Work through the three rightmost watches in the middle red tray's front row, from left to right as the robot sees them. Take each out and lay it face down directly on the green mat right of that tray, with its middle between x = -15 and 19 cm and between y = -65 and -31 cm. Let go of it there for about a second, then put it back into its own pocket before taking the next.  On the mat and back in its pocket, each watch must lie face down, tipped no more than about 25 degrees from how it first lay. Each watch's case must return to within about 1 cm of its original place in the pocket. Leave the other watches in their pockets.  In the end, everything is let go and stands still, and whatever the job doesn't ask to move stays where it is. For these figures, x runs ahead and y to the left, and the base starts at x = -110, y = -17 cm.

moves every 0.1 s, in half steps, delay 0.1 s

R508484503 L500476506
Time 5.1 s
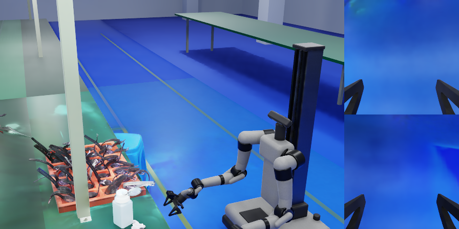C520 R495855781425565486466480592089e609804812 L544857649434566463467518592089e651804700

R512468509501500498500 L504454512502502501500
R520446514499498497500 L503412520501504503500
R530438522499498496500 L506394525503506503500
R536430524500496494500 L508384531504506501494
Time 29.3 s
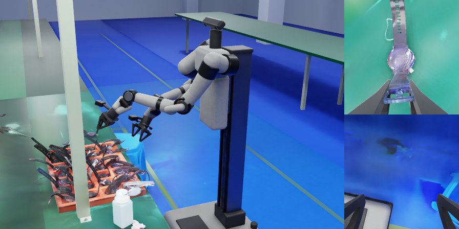C520 R452734782452582469447501585089e545663830 L407699737431572508532521592041e518656709

L501506498500500500507
L501504498
L501506498
L503506499
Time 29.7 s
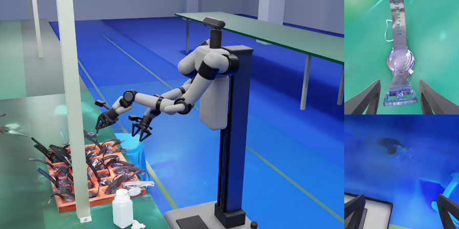C520 R452734782452582469447501585089e545663830 L407699737431572508532521592047e518656709

L503504499
hold
hold
hold
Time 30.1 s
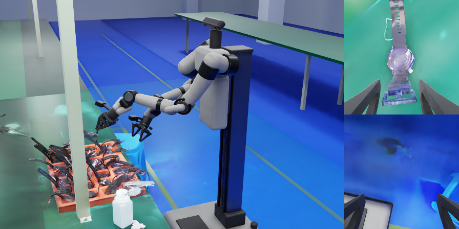C520 R452734782452582469447501585089e545663830 L407700737431572508532521592047e518656709

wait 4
L500498500500500500460
L500498500500500500460
L500498500500500500466
L500498500500500500482
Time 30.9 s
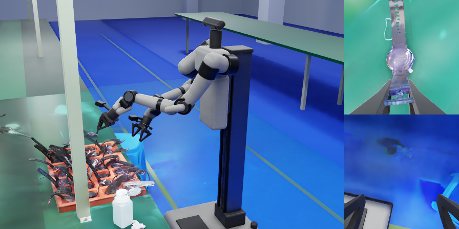C520 R452734782452582469447501585089e545663830 L407700737431572508532521592020e518656709

L500498500500500500482
L500498500500500500482
L500480500
L501462498
L508432490
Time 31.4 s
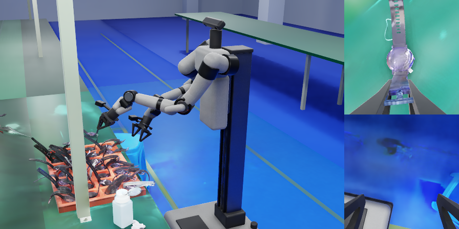C520 R452734782452582469447501585089e545663830 L407698737431572507532521593020e518656708

L517414483
L535412464500496500490
L552426451500492500490
L574462438498488499490
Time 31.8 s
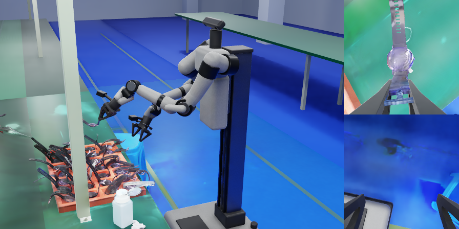C520 R452734782452582469447501585089e545663830 L413681730430571505529521593020e522659703

L587488432499484497490
L591508425499482496490
L588506421501482496490
L578500416501482498490
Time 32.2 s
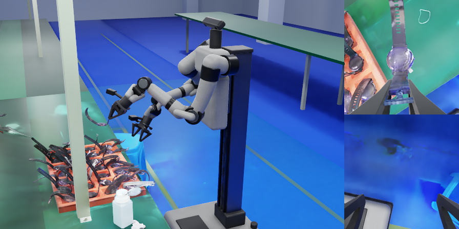C520 R452734782452582469447501585089e545663830 L429678716430571498518521596020e532667697

L569502404499480497490
L558504400499480497490
L552502398501480498490
L548502398501482498490
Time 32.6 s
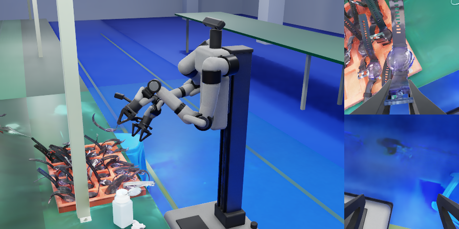C520 R452734782452582469447501585089e545663830 L441678694431571486503522598020e542671692

L546504402501482498490
L536514402501484498490
L526520405501486498490
L508532426501490498490
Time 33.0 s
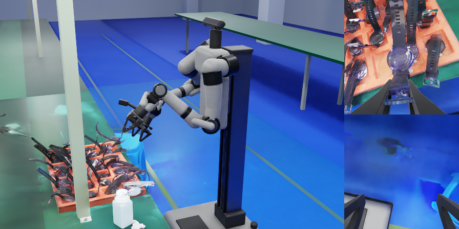C520 R452734782452582469447501585089e545663830 L448680673434572477490522597020e549673686

L491538450
L486542474
L491538484
L490522492
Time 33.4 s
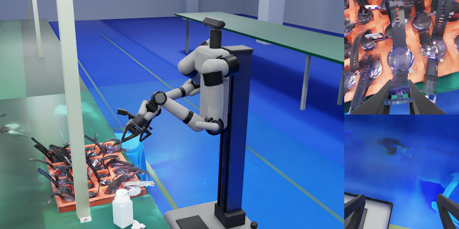C520 R452734782452582468447501585089e545663830 L446687665434571476488522597019e551673684

L492516497
L496512501
L496508501
L497504501
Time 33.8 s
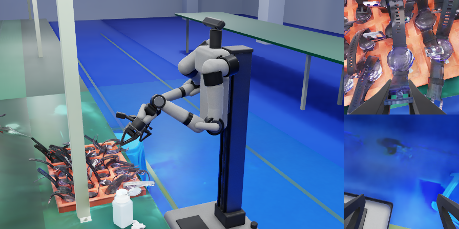C520 R452734782452582468447501585089e545663830 L445689664434572476488522597019e551673684

Le500494489
L499500504
hold
L496494499
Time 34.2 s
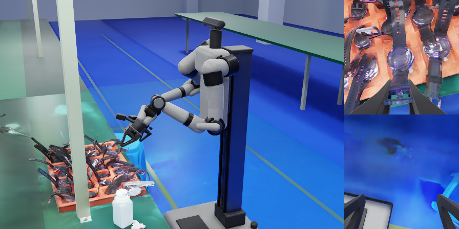C520 R452734782452582468447501585089e545663830 L446691664435572478489520597019e552673683

L498496499
L498496499
hold
hold
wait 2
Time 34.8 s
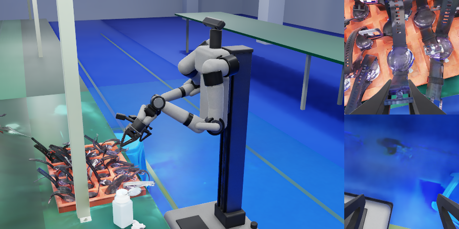C520 R452734782452582468447501585089e545663830 L445690664435572477489521597019e552673683

hold
hold
L502506494
L505514487
L507526488
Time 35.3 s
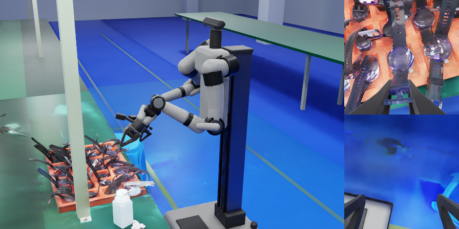C520 R452734782452582468447501585089e545663830 L445691663434571476489522597019e552673683

L505530498
L507532505
L505524504
L506520502
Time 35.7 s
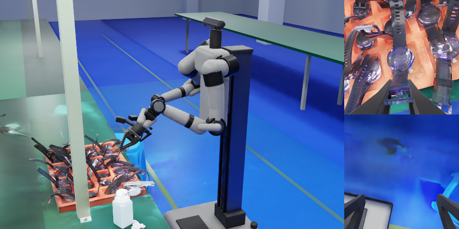C520 R452734782452582468447501585089e545663830 L445694662434571477489521597019e554673683

L506516500
L504506499
L504506499
L504506499501500498520
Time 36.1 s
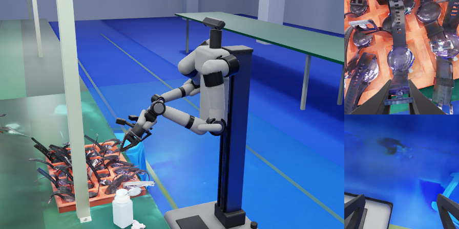C520 R452734782452582468447501585089e545663830 L445696662434571477489521597019e554674683

L504506499501500498520
L504506499501500498518
L504506501
L504502501
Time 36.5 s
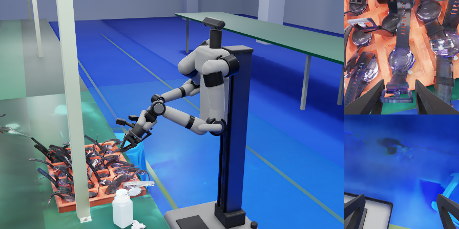C520 R452734782452582468447501585089e545663830 L445696662434572477489521597037e554674683

hold
hold
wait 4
L511486500
L521472501
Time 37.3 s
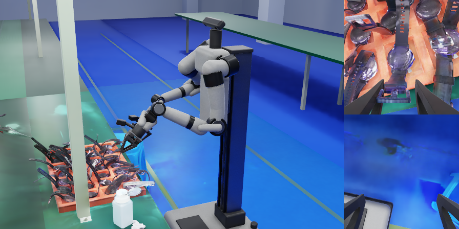C520 R452734782452582468447501585089e545663830 L446696662434572477489521597037e555674683

L536452507
L544444514
L534460523507508509500
L522480527515516518500
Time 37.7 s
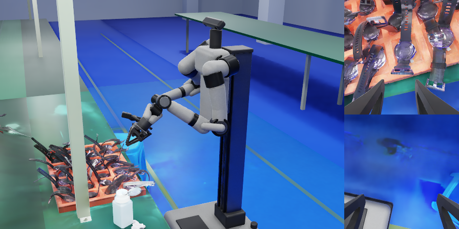C520 R452734782452582468447501585089e545663830 L453686664432570479490520597037e560674682

L511504528516518521500
L502514529518520521500
L496516528519520524500e555500496
L497516525519520524500e551498495
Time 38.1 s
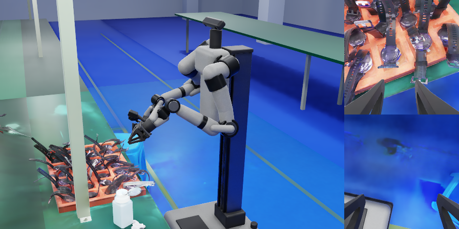C520 R452734782452582468447501585089e545663830 L453688669420560497501507600037e570676683

L498516523516518521500
L500522517513516516500
L498514518512512513500
L498510512509508510500
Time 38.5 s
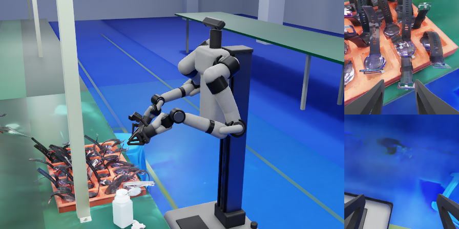C520 R452734782452582468447501585089e545663830 L453691672413549510511499599037e577676683

L498504510508506507500
L498504506505504504500e508494490
L499502504505502504500e505492485
L499500502
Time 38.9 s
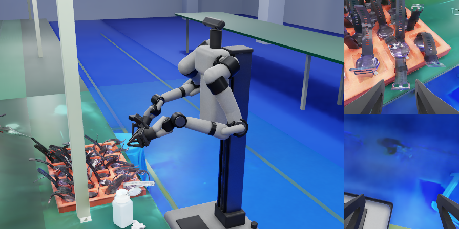C520 R452734782452582468447501585089e545663830 L453692673412545515515496599037e579676683

L497496501
L497496501
L497496501
L498496499
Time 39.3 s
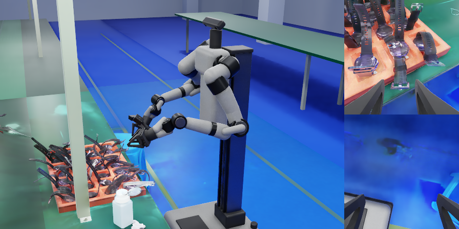C520 R452734782452582468447501585089e545663830 L453692673412545515515495599037e579676682

hold
hold
hold
L490512503
L482524504
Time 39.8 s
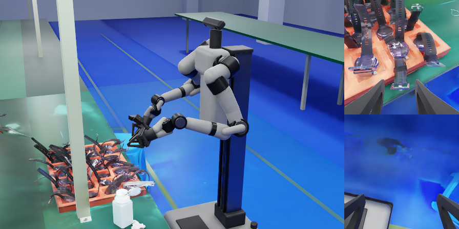C520 R452734782452582468447501585089e545663830 L452693673412544515515495599037e579676682

L474534507
L470528502
L472520500
L479514499
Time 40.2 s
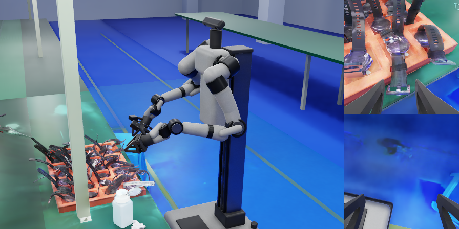C520 R452734782452582468447501585089e545663830 L448701675412545516515494599037e576676682

L485504501
L489500500
L494496500497500501463
L496494499497500501463
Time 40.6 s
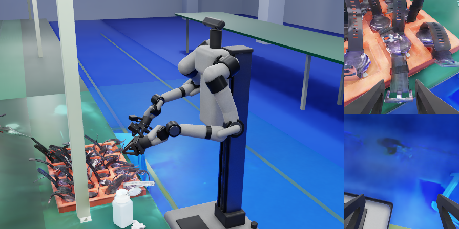C520 R452734782452582468447501585089e545663830 L446702675412545516515494599024e574676683

L496494499497500501477
L496494499499500502482
L496494499499500502482
L498496499500500500482
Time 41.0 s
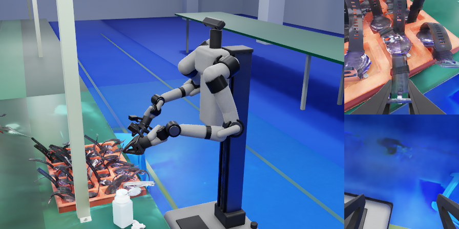C520 R452734782452582468447501585089e545663830 L446702675412545516515495599019e574676683

L499486497
L499478497
L502474501
L504472501
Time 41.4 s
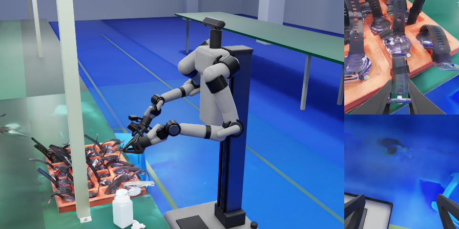C520 R452734782452582468447501585089e545663830 L446701675412545516515495599019e574676683

L514482507504500499490e514494492
L524492515509498499490e524496498
L535500515510502497490
L546506513512506496490
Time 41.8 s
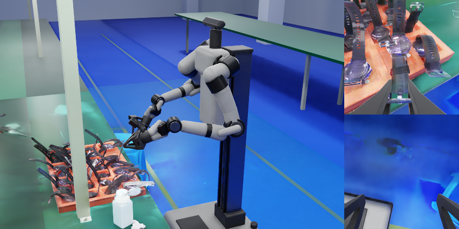C520 R452734782452582468447501585089e545663830 L449696677411543516514492599019e577675681

L552504502501516498490
L556502497489526500490
L548496486489522500490
L535488481496516499490
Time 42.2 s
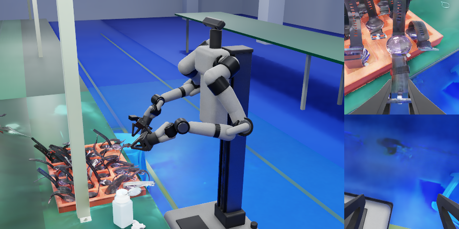C520 R452734782452582468447501585089e545663830 L458697674414545525526496597019e585673678

L520466492502508501490e517478470
L513448500e511480474
L509442512
L507448511501498498490
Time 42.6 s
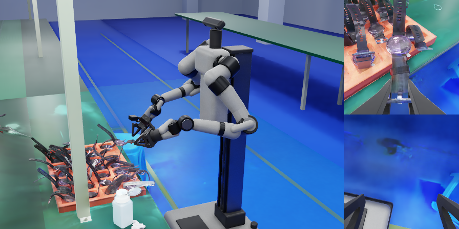C520 R452734782452582468447501585089e545663830 L461688672414544528529496596019e588670673

L504470512
L502486507
hold
hold
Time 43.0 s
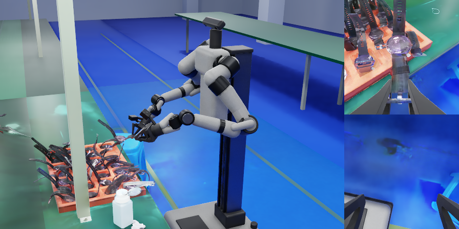C520 R452734782452582468447501585089e545663830 L461685674414544527528496596019e587670673

L495494519
L486492538
L473484575
L463482589
L456482603e443502498
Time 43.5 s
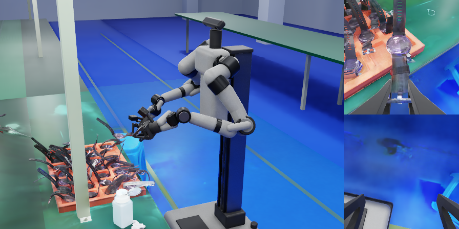C520 R452734782452582468447501585089e545663830 L457685687415545528528494596019e582671674

L452484602e435502502
L448494600497502501490
L447498598
L435502591
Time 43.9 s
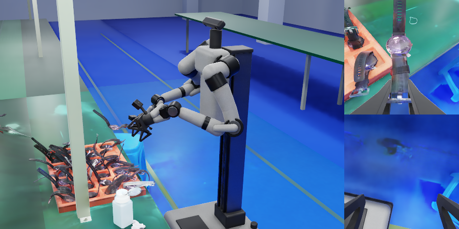C520 R452734782452582468447501585089e545663830 L448684709415544529530495595019e569673678

L424506585
L411514570
L403514562501500503490
L401518555
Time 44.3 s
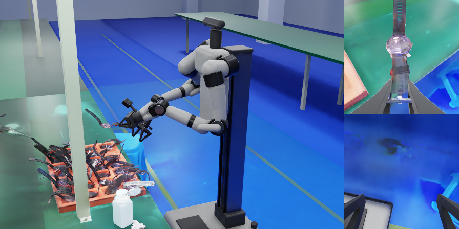C520 R452734782452582468447501585089e545663830 L434689723416546528530495595019e555674686

L403520556
L428536546
L451548535
L476550519500504500490
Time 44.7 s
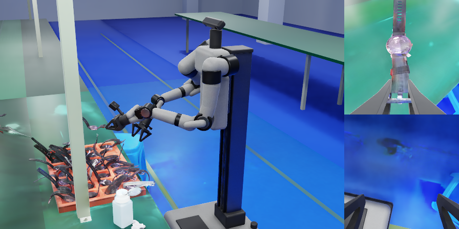C520 R452734782452582468447501585089e545663830 L417697732415544528529496596019e540671695

L491548507
L495524502e501502515
L494512500e501504515
L499508504
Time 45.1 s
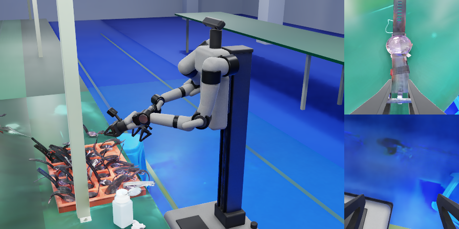C520 R452734782452582468447501585089e545663830 L415704733415545529531497595019e538671697

L502512505
L501506503502500501530
L502502501502500501530
L502502501500500500526
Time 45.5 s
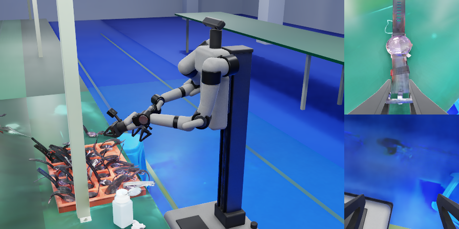C520 R452734782452582468447501585089e545663830 L415705733415544529531496595041e538671698

L502504501500500500507
hold
hold
hold
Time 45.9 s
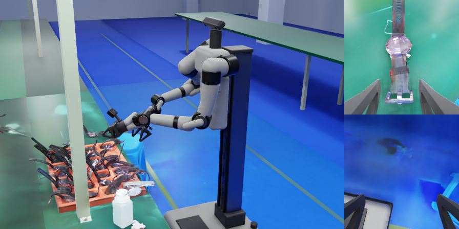C520 R452734782452582468447501585089e545663830 L416705734415544529531496595047e539671698

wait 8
L498494499
L497490501
L497490501500500500460
L498492499500500500460
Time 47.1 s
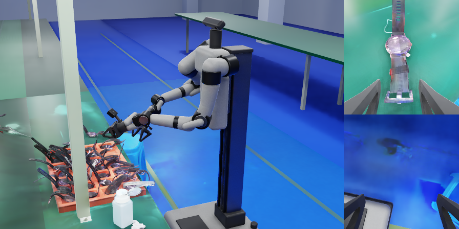C520 R452734782452582468447501585089e545663830 L415705734415544529531496595034e539671698

L498494499500500500467
L500494500500500500482
L500494500500500500482
L500494500500500500482
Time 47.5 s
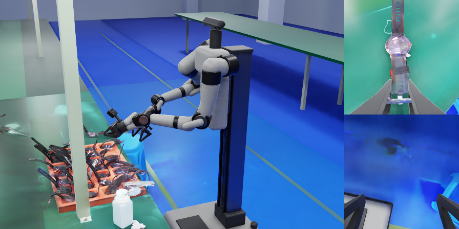C520 R452734782452582468447501585089e545663830 L415705734415544529531496595019e539671698

L500476500
L501458498
L509426486
L521410478
L548416462
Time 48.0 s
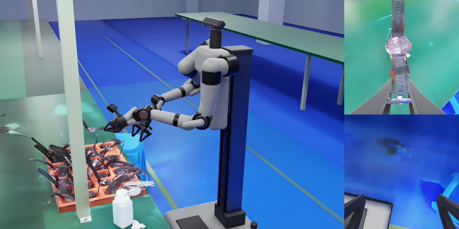C520 R452734782452582468447501585089e545663830 L417693731415544529530495595019e542672695

L570436455
L594472447
L609502446
L606510430499498496490
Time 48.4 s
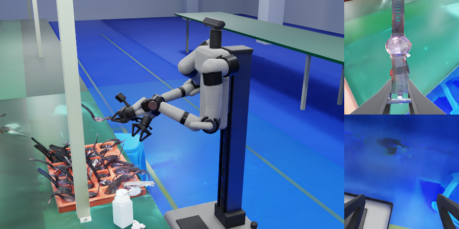C520 R452734782452582468447501585089e545663830 L433681722414542530531496595019e553673687

L600508426
L581506412499498496490
L569508406
L559510398
